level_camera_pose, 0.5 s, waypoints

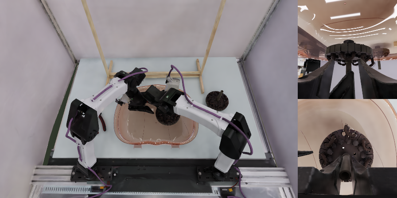R 68 798 442, 20 76 62, 96 -3 -27, 15. L -15 821 449, 38 92 -11, 22 2 97, 44. Camera 976, -3 85 52, 100 4 0
R517699360520576562596497473015 L496705362538592489522502597044

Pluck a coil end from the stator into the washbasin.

R517699360520576562596497473000 L501709362539592491521500598043
